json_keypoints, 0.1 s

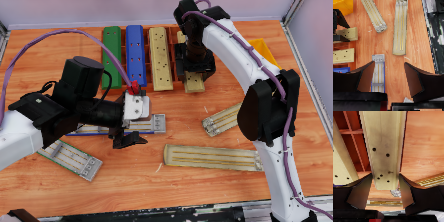R 461 -105 67, 25 -3 -97, 8 -100 5, 63. L 244 39 166, 7 -86 -51, -99 0 -14, 73. Camera 7 -1 697, 46 -2 -89, -1 -100 2
{"right": {"points": [430.7, -101.7, 183.2, 457.5, -63.8, 64.9, 464.0, -146.9, 69.2]}, "left": {"points": [235.7, 141.5, 227.3, 198.1, 38.6, 159.5, 290.7, 38.9, 172.3]}}

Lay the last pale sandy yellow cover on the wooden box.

{"right": {"points": [434.6, -103.6, 186.4, 465.4, -80.3, 70.8, 469.4, -122.7, 71.2]}, "left": {"points": [235.7, 141.4, 227.4, 197.8, 38.5, 159.6, 291.0, 38.8, 172.5]}}
